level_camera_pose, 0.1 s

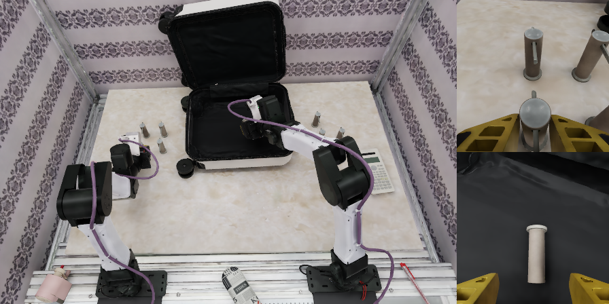R 51 882 677, -33 67 66, 89 0 45, 51. L -351 925 612, -1 45 89, 100 -3 3, 20. Camera 977, -4 84 54, 100 4 0
R513720419467567566589500545051 L412731403499545589600497503020

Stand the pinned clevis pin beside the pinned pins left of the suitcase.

R513721419467567566589500545051 L412732404496546589600500504000
